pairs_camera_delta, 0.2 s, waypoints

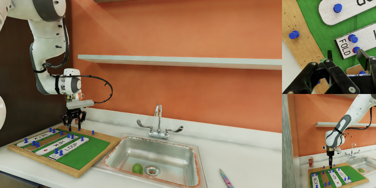R -391 204 813, -2 99 16, -69 10 -72, 46. Camera 532, 5 -99 -16

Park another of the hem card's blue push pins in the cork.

position x=+0 y=+13 z=-30 rotation rx=-0.1 ry=+0.5 rz=+1.7 grip=+1
